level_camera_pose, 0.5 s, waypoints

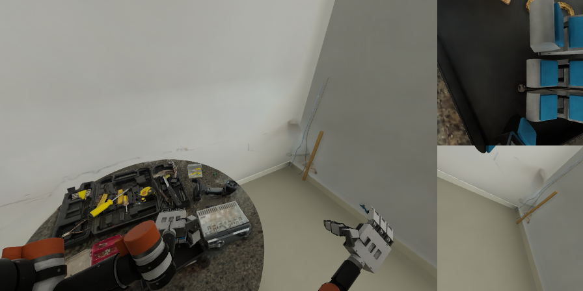R 508 674 437, -11 71 70, -99 -3 -12, 142, tips -101 -34 150, -164 -200 127, -134 -219 125, -105 -237 123. L -126 700 369, 6 94 -35, -63 30 71, 0, tips -97 78 126, -80 84 110, -54 98 107, -23 100 73. Base. Camera 719, 0 55 83, 100 0 0
R627668359489571570401497488142t500500500i500500500m500500500r500500500 L469675342506594465437530571000t500500500i500500500m500500500r500500500 B500500500

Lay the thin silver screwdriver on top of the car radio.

L470664343500594467447528580000
